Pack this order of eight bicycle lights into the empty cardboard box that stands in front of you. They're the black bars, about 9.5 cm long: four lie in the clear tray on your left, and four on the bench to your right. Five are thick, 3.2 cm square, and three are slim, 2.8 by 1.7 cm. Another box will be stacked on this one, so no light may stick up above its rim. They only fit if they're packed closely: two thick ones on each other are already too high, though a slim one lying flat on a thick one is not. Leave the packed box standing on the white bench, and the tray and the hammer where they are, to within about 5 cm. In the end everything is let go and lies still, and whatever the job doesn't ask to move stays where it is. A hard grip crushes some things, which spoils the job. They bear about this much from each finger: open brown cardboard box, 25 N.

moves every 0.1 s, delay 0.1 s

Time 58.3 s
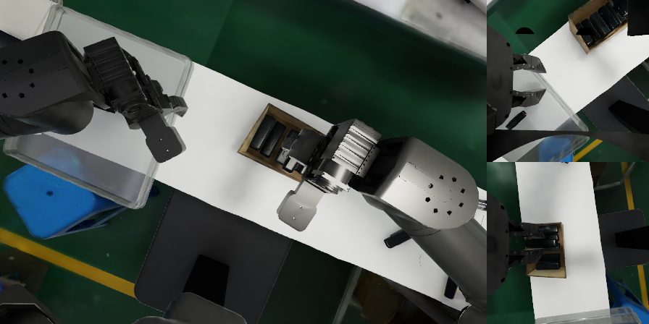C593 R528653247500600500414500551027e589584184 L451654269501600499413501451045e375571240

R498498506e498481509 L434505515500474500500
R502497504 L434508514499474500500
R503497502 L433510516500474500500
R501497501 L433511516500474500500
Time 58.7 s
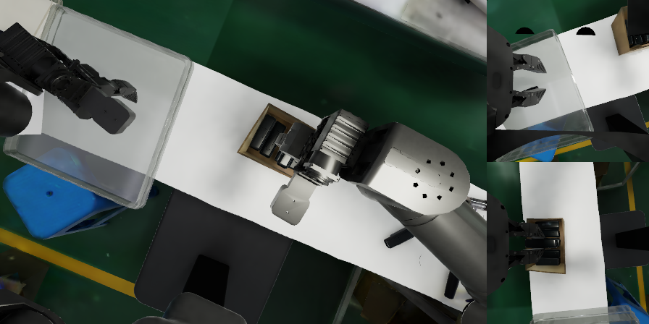C593 R526653249500600499413500549027e586580188 L424656276501600500436501423045e361573224

R501497501e501487502 L440511513499477500500
R501498501e501485503 L448511511499480499500
R503498502 L466510507500487499500
L480509503500492500500
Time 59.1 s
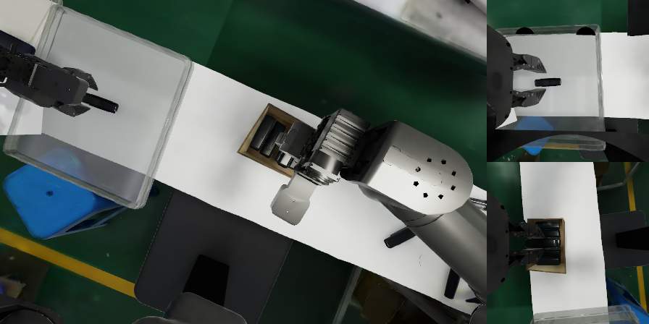C593 R526652249500600499413500549027e587577189 L402660281502600500461501408045e356574214

L493506500499497500500
L497503499
Re501489502
Re501490502 L501501499
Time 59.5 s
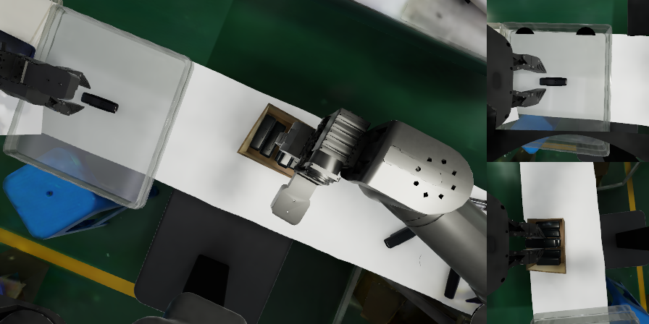C593 R526652249500600499413500549027e587576189 L398662282502600500466501406045e355574213

R502499500 L501501499
L501501498
hold
hold
hold
